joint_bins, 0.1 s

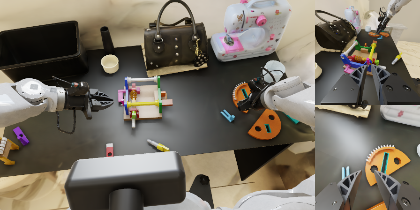R joints 17 -22 -60 -84 89 17 12, 463 -405 42, 45 20 -87, 39 -92 0, 32. L joints -7 -41 48 -83 -79 -20 -37, 463 109 124, 20 -84 -50, -97 -24 2, 18. Camera 0 -27 856, 51 -4 -86, -7 -100 0

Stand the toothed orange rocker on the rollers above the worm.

126 126 128 130 129 126 128 91 128 128 128 128 128 128 128 50
